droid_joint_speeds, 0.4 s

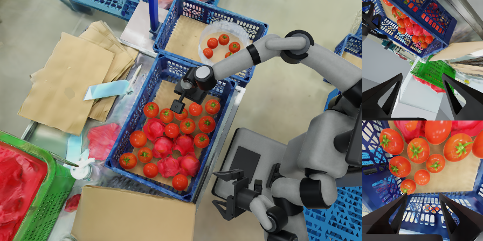R joints -91 15 -80 -71 25 51 -78, 474 -31 365, -19 4 -98, 97 -12 -19, 72. L joints 47 68 126 -141 26 -38 -87, 279 266 552, 78 1 -63, -35 83 -43, 89. Camera 366 327 1448, 10 -23 -97, -92 -40 0

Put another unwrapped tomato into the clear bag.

[0.11, -0.03, -0.01, -0.02, 0.01, 0.03, 0.12, 0.19, 0.00, 0.00, 0.00, 0.00, 0.00, 0.00, 0.00, 0.01]
